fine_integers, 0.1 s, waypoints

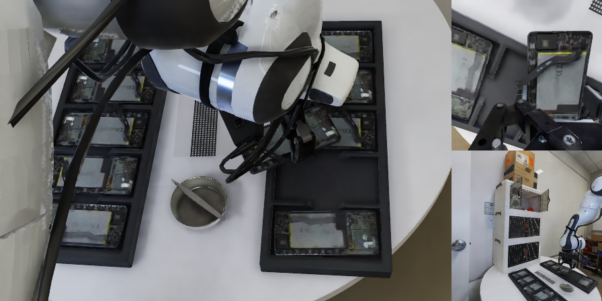R 531 -168 66, 2 1 -100, 91 42 3, 71. Camera 0 -207 864, 53 14 -83, 8 -99 -12
53129,-16840,6637,16880,26297,308,7097

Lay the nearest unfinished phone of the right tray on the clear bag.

56846,-12343,6976,11445,29307,-72,4815
